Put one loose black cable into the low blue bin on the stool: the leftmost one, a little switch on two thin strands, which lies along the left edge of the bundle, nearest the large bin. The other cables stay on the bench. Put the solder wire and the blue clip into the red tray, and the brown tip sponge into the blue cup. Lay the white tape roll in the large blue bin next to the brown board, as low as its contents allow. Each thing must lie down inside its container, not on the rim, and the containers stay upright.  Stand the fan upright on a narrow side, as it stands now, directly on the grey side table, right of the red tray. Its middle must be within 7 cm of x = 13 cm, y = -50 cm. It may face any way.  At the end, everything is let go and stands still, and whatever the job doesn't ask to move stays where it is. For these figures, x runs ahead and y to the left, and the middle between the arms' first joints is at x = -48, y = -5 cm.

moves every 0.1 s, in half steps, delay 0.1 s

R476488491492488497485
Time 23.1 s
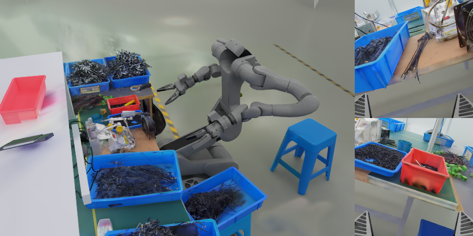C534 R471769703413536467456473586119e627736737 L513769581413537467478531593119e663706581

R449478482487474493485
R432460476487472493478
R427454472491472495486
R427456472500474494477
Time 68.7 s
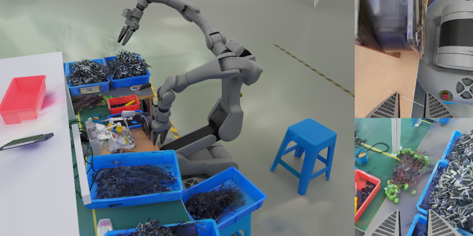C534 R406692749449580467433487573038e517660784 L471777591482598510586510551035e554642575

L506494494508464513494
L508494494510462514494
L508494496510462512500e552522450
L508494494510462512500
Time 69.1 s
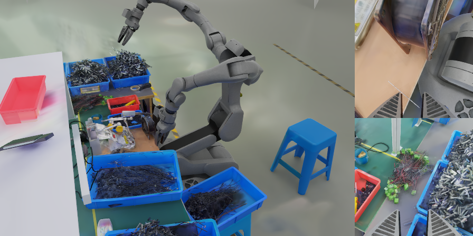C534 R406692749449580467433487573038e517660784 L472776591472595511571513569027e562643569

L513502494511462510500
L514504496511464510500
L510498495510464512500
L507496498510464514494
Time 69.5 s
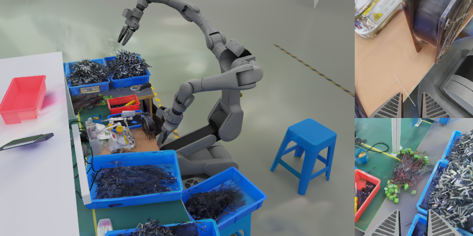C534 R406692749449580467433487573038e517660784 L474777590461592509546511588026e572649560

L504494499512464515494
L504494501512464515490e548544466
L502492501512462515494
L508498503512462513500
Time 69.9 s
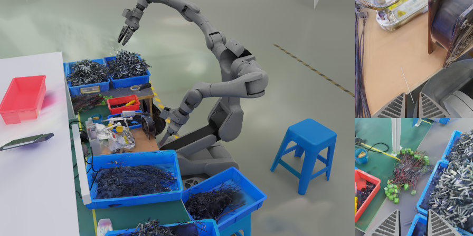C534 R406692749449580467433487573038e517660784 L475776590450587504521508597012e580656554

L508500501513462511500
L508498503512464513500
L508498503512464513500
L507500505508478507500
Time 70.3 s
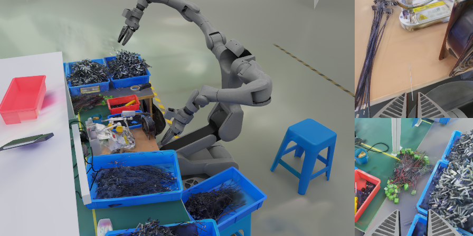C534 R406692749449580467433487573038e517660784 L476776590444583497499502600012e586662551

L502502501503492503500
hold
Le497494503
Le497492503
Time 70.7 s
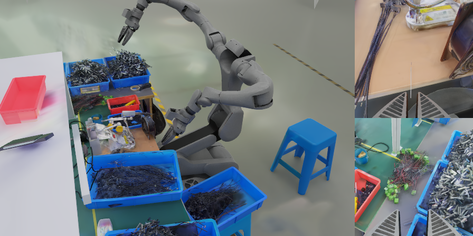C534 R406692749449580467433487573038e517660784 L478777590443582496492499600012e588665550

L492490499
L496494499
hold
hold
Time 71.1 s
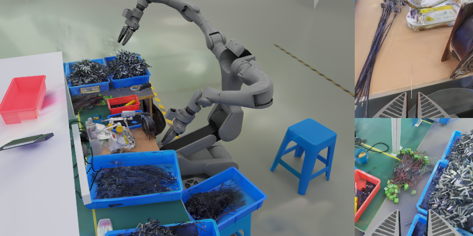C534 R406692749449580467433487573038e517660784 L477776590442582496492500600012e588665550

hold
hold
hold
L494506500
L488510498
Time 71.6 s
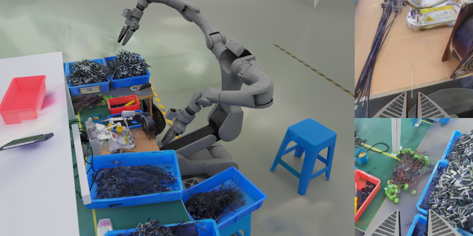C534 R406692749449580467433487573038e517660784 L477776590442581496492499600012e587664551

L489518496
L491522497e469482508
L492522497e469480510
L489514496
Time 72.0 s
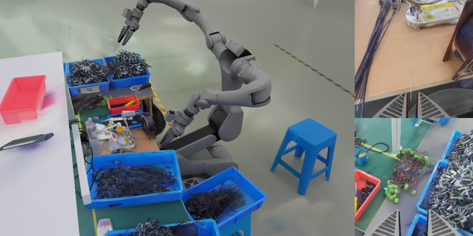C534 R406692749449580467433487573038e517660784 L475780590442582496492499600012e583662552

L491508497498500499488
L501508498499500497488
L503504499
L503504499
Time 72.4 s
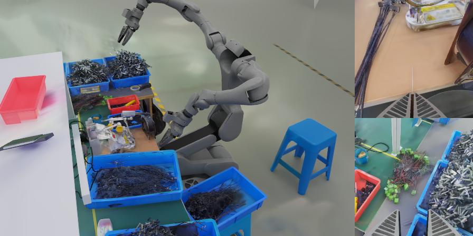C534 R406692749449580467433487573038e517660784 L473780590442581495492500600000e580661553

L503504499
L503474499
L504444499
L497452497
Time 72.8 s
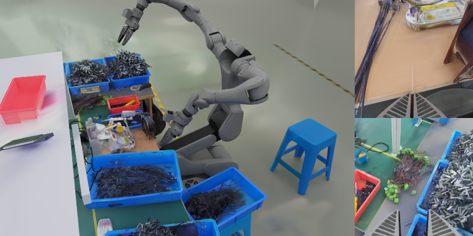C534 R406692749449580467433487573038e517660784 L474778590443582496492499600000e581660553

L496478499
hold
hold
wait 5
L494454504501500504500
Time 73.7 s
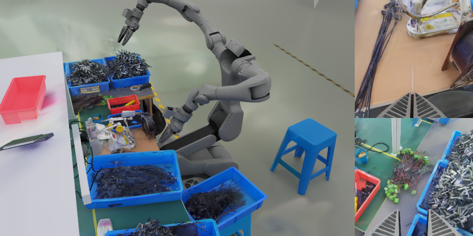C534 R406692749449580467433487573038e517660784 L474773590443582495492500600000e584657553

L488406509499502508500
L475380517498504512500
L469380523497504514500
L463390531497506516500
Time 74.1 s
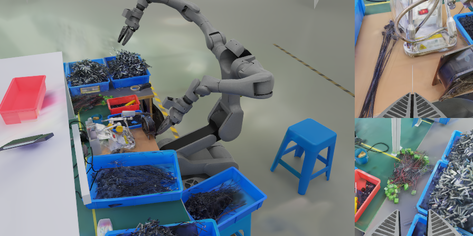C534 R406692749449580467433487573038e517660784 L470753593437578496493499600000e589652555

L459396538497508516500
L455412550497510514500
L446424555498510512500
L449450554500508506500
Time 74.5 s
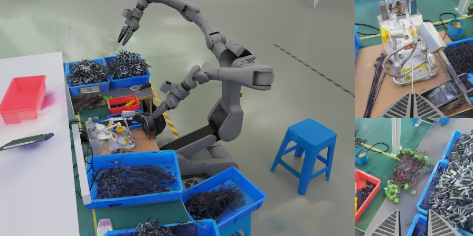C534 R406692749449580467433487573038e517660784 L461734603430571499500501600000e588644560

L454472552501508504500
L453490553500510500500
L454500558501510498500
L454510558501510498500e434494523
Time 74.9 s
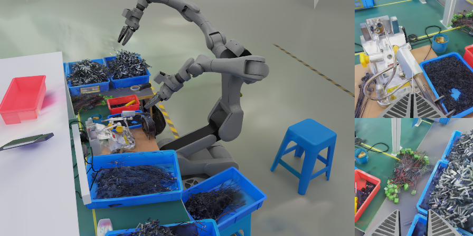C534 R406692749449580467433487573038e517660784 L453729612429570503506501600000e580638565

L454516558501510496500e433504521
L457528555502510494500
L461534556500510494500
L460534558500510494500
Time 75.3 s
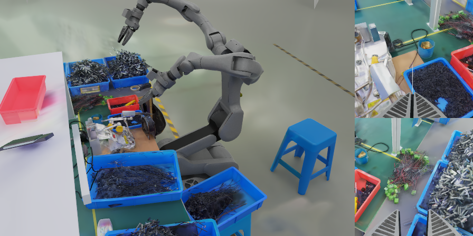C534 R406692749449580467433487573038e517660784 L443731624430571509513501599000e567637572

L460532560500510494500
L460536558500510494500
L462538559501510492500e434524530
L462538559501508492500e434530530
